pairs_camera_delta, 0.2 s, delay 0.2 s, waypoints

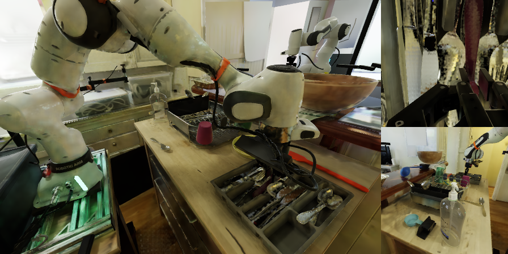R 265 162 502, 18 85 49, -55 -33 77, 17. Camera 425, -6 -90 -44

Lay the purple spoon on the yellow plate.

position x=+1 y=+4 z=+3 rotation rx=+0.2 ry=-0.2 rz=-0.2
